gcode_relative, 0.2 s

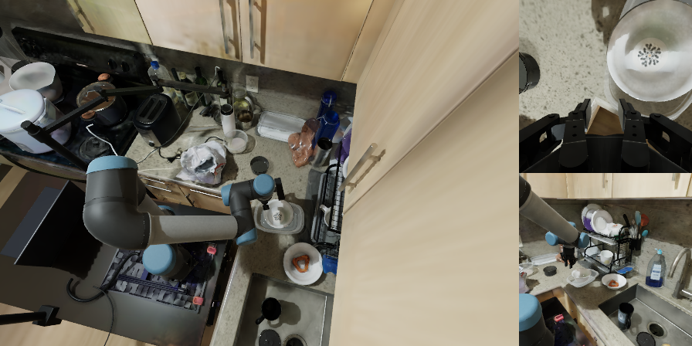R 470 -131 148, 16 12 -98, -62 -76 -19, 32. Camera 144 -368 1198, 35 28 -89, 64 -77 1

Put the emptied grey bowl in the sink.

G91 G1 X37.8 Y38.4 Z-7.2 A-0.6 B1.7 C3.2 S32.2
